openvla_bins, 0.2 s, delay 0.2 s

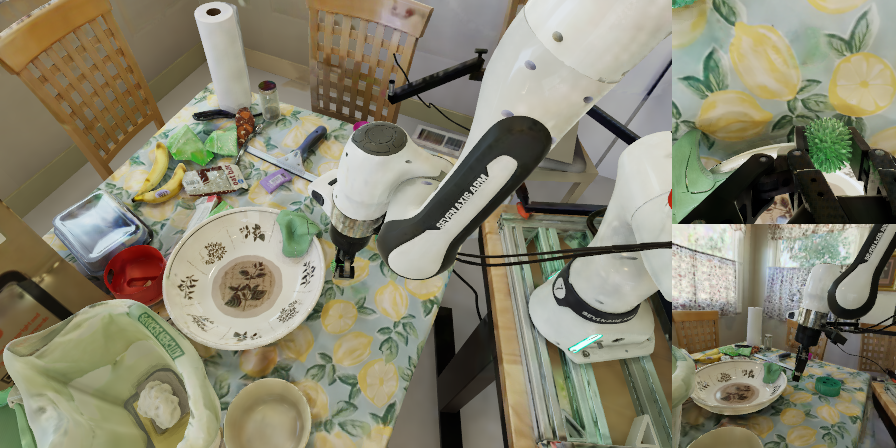R 7 83 804, -15 57 81, -2 82 -58, 33. Camera 812, 0 -58 -82

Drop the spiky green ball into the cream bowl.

128 128 128 128 129 128 1
